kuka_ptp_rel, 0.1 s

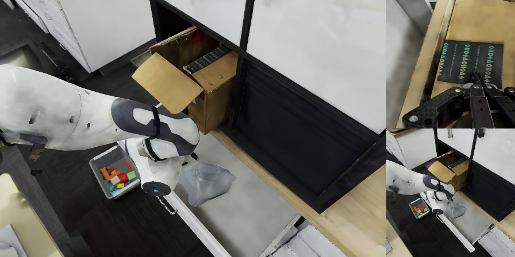R joints -23 35 10 -115 113 130 -64, 702 -18 100, 75 57 -33, 26 20 94, 0. Camera 357 -456 815, 37 43 -82, 73 -68 -3

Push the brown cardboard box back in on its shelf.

PTP_REL {A1 0.19, A2 0.22, A3 0.25, A4 0.41, A5 -0.15, A6 -0.32, A7 -0.04}
GRIP(0.4)
